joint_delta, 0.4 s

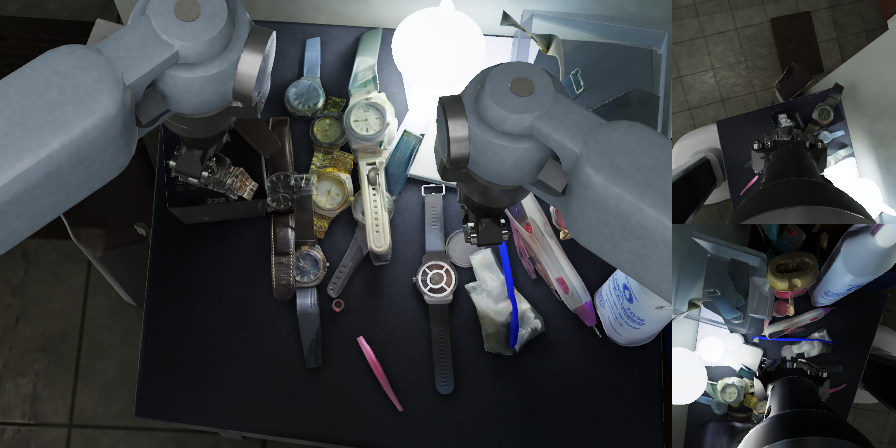R joints -17 61 -38 83 148 42 77, 434 -112 54, 0 0 -100, -99 -10 0, 11. L joints 3 -54 46 -87 -152 -33 -81, 485 159 134, 6 7 -100, 95 -31 4, 33. Camera 115 36 1101, 30 0 -95, -1 -100 0

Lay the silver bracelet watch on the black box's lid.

R486504515496481492507498 L503487479543506516497489
